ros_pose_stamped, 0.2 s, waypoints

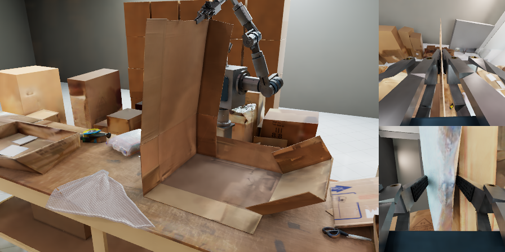R 403 -364 43, 98 -5 -18, -18 1 -98, 63. L 476 145 867, 91 15 -40, 22 -97 13, 4. Camera 1701 1195 862, -70 -63 -34, -67 74 0
right_pose: {position: {x: 0.4034, y: -0.3635, z: 0.0425}, orientation: {x: -0.530, y: 0.556, z: -0.464, w: 0.441}}
right_gripper: {position: 0.0629}
left_pose: {position: {x: 0.4758, y: 0.1447, z: 0.8667}, orientation: {x: -0.826, y: -0.130, z: -0.549, w: 0.005}}
left_gripper: {position: 0.0040}

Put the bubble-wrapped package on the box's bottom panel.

right_pose: {position: {x: 0.4040, y: -0.3635, z: 0.0441}, orientation: {x: -0.528, y: 0.558, z: -0.463, w: 0.441}}
right_gripper: {position: 0.0219}
left_pose: {position: {x: 0.4757, y: 0.1445, z: 0.8668}, orientation: {x: -0.826, y: -0.130, z: -0.549, w: 0.005}}
left_gripper: {position: 0.0000}
